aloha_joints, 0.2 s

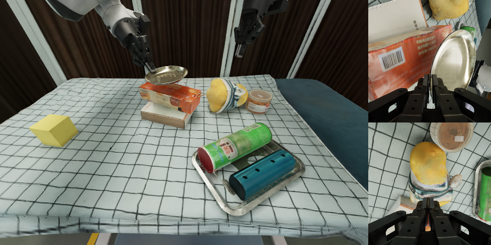R joints 3 36 0 -79 13 98 24, 646 -156 206, -29 22 -93, -91 -38 19, 1. L joints 3 40 2 -85 -34 89 9, 587 151 168, -44 -59 -68, -43 -52 73, 4. Camera 86 -2 340, 77 6 -64, 7 -100 -2
[0.050, 0.691, 0.031, -1.479, -0.602, 1.549, 0.155, 0.05, 0.057, 0.633, 0.004, -1.378, 0.235, 1.718, 0.413, 0.01]

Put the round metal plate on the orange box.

[0.051, 0.795, 0.024, -1.356, -0.615, 1.524, 0.100, 0.00, 0.052, 0.640, 0.011, -1.369, 0.258, 1.724, 0.413, 0.00]
